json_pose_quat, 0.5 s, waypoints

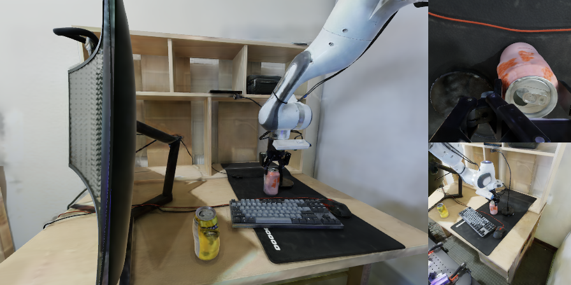R 664 12 110, 13 0 -99, 0 100 0, 65. Camera 13 388 367, 97 -15 -16, -15 -99 0
{"arm": {"position": [0.664, 0.012, 0.110], "rotation": [0.065, 0.001, 0.998, 0.000], "gripper": 0.065}}

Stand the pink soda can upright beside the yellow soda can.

{"arm": {"position": [0.658, 0.021, 0.171], "rotation": [0.066, 0.001, 0.998, -0.002]}}
